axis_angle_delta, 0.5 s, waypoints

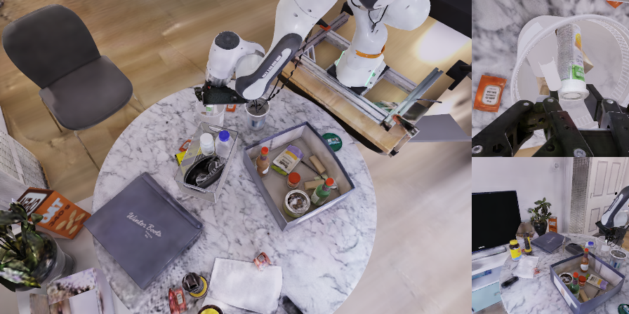R 534 -280 119, 11 -21 -97, 82 -53 21, 34. Camera 953 323 1073, -31 -34 -89, -73 68 0

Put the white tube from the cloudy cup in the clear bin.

position: -0.1 -0.2 7.9; rotation: -0.37 0.01 0.93 1.0; gripper: 0.0
